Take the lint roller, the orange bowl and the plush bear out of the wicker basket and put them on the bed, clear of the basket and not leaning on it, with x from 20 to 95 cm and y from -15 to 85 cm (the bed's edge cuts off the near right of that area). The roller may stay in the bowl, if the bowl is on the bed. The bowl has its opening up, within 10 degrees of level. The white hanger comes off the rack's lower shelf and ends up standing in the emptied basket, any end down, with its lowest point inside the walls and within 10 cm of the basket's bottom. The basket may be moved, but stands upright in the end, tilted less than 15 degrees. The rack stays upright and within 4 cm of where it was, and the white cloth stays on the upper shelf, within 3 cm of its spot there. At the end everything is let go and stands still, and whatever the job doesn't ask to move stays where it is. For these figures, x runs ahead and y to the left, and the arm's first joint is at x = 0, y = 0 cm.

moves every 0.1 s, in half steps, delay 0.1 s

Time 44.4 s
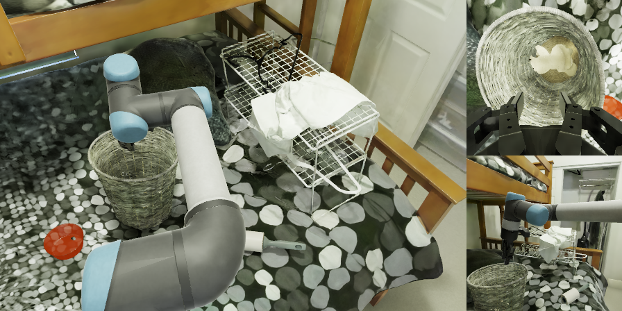C548 R427698439488598515481513403046

R475764472433482482500
R478764455433480482500
R482710459447484486500
R487696453448486487500
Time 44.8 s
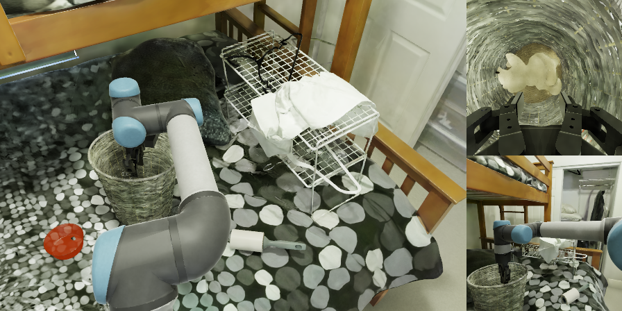C548 R423728437495599487489487402046

R491654457459488491500
R493610466472492493500
R496574477482494495500
R497546484489496497500
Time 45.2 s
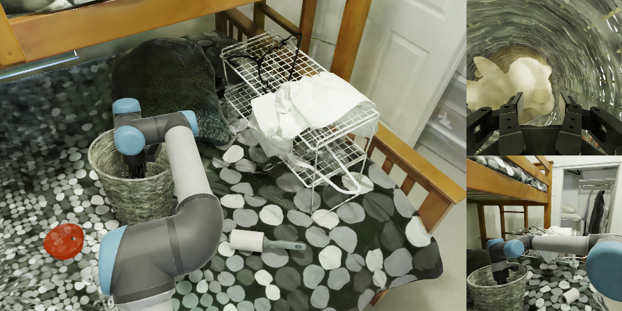C548 R422747432501596470492471405046

R498528491493498498500
R497520494
R496514496
R497512497
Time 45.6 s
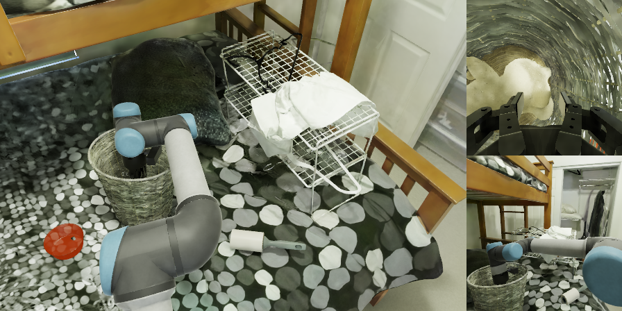C548 R422750431502595467493468406046

R497508497
R499504499
hold
hold
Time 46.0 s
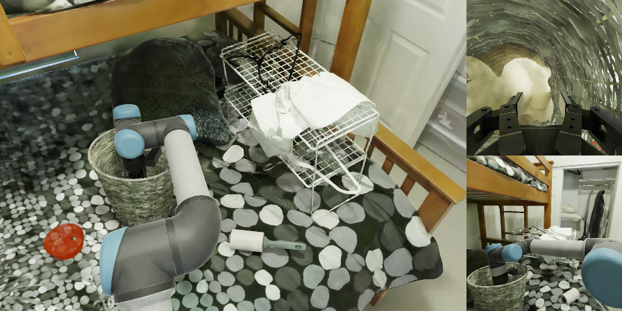C548 R422752431502594466493467406046

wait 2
R500510497
R499520493504500502500
R500522492
R498528489
R499530487503500503500
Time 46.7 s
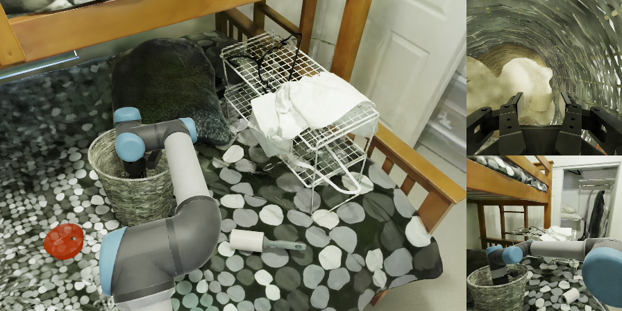C548 R422754430502594467493467406046

R498526489
R499526487
R499526487503500503500
R499522490
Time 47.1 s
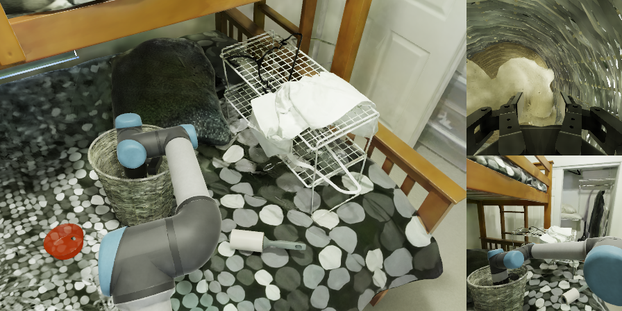C548 R422759429501595468494468406046

R500518492
R500510494
R500504497
R500498497501500499460
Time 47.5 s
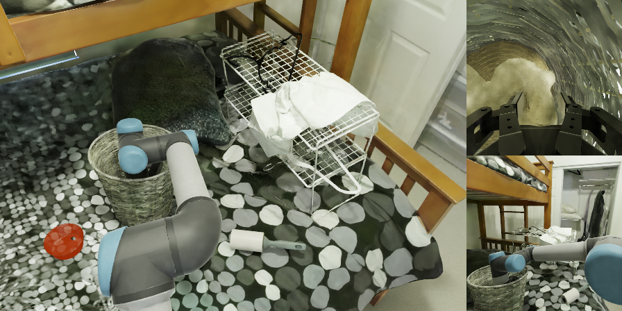C548 R422762427500595468494468405046

R500494500501500499460
R500492500501500499460
R500492500
R500492500501500501469
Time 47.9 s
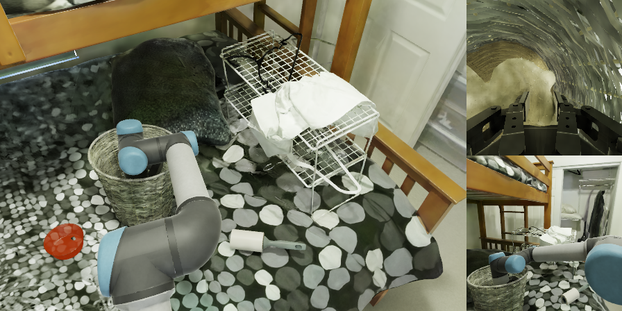C548 R422762427500595468494468405028

R500494500500500500475
R500496500500500500475
R500498500500500500476
R501480504
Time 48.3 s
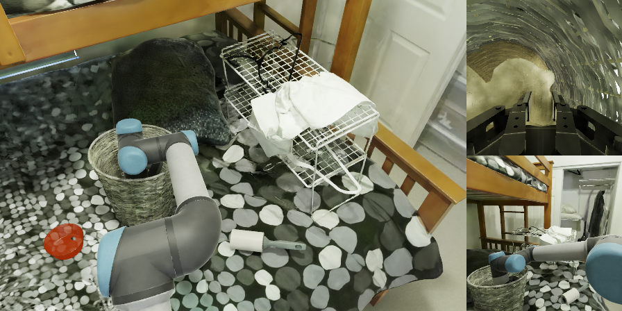C548 R422762427501595469494469405024

R504460507497500503490
R507434510497500505490
R508412515497500508490
R513384518499500511490
R516362521499498514490
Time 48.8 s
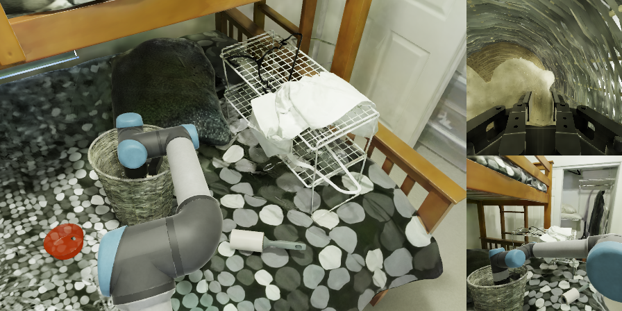C548 R422755428499595467495467406024

R523342520505494517490
R527330521509490522490
R537326520517482522490
R547324520526474525490
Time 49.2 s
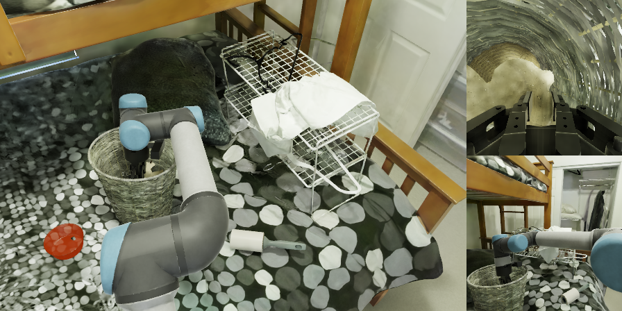C548 R424737430493595468499468405024

R540366515520478520490
R547376514526474517490
R556384514530470516490
R570382518535464512490
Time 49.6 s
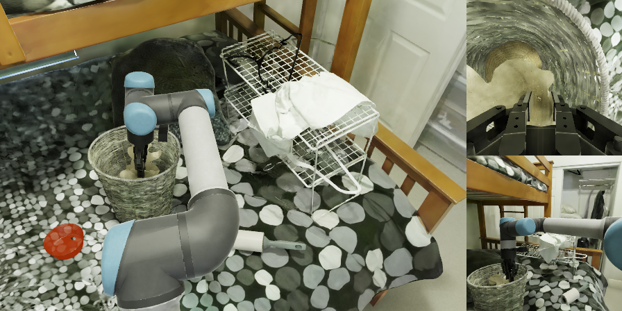C548 R429719432488596477511478403023

R581380521539460508490
R593376526541456501490
R605376530541456492490
R613374536540456485490
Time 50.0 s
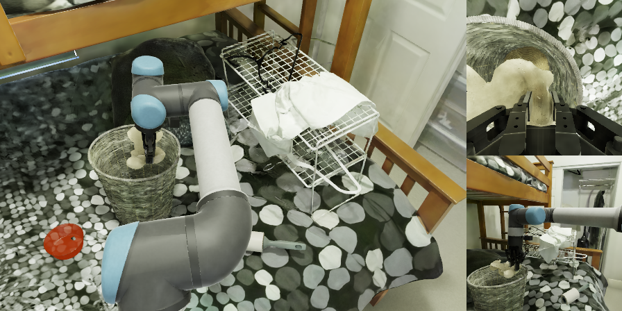C548 R438704434487599490527494404023

R620374541538458479490
R624372545535460474490
R626372548533462468490
R597402539524472473490
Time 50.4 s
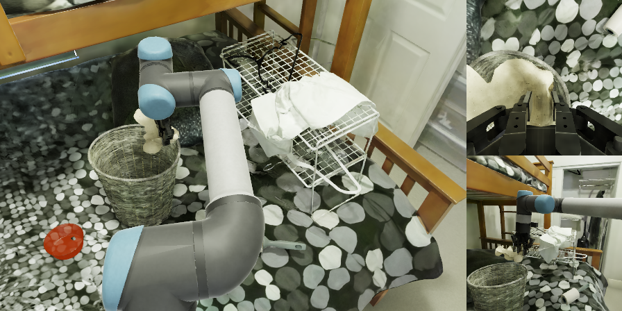C548 R451689438494600504544506410023

R589408539521478473490
R582416537518482473490
R573424534516484475490
R565432530513488478490
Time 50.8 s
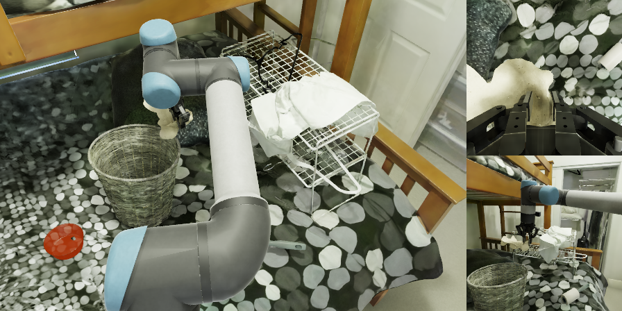C548 R462678443505599514554509417023

R547452522508490485490
R532470514505494490490
R519486510503498495490
R512496508
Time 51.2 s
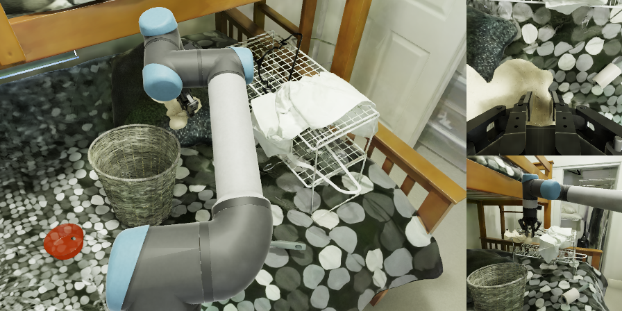C548 R468671445511598518559508420023

R508500506
R505500506
R504502504
R504504504
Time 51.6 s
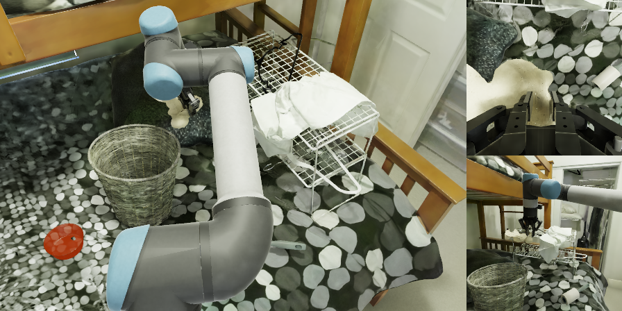C548 R469670446512597519559508420023

R501506504
R500506503
R499504501
hold
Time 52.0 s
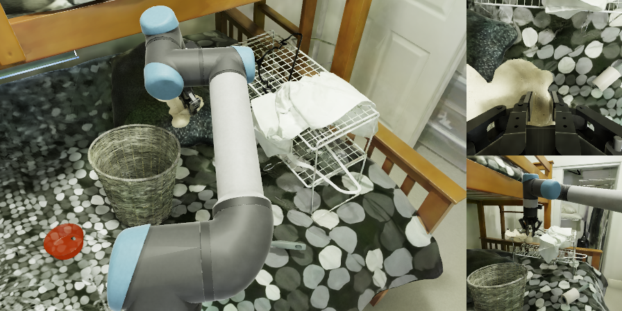C548 R469670446513597519559508420022

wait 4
R504508502500498500490
R516532509499492501490
R537568520497486500490
R565612530497476500490
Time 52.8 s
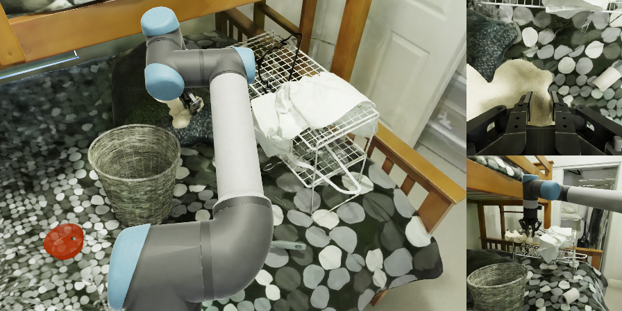C548 R470672447512597519560508420022

R592656533496468498490
R617698529496460498490
R638730516497454497490
R611686508497462497490
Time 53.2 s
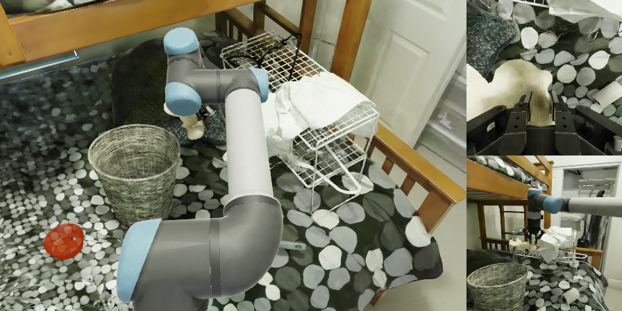C548 R479688451510598519569507428022

R620698490497458497490
R626706467499456496490
R636726445499450496490
R609680448500460497490
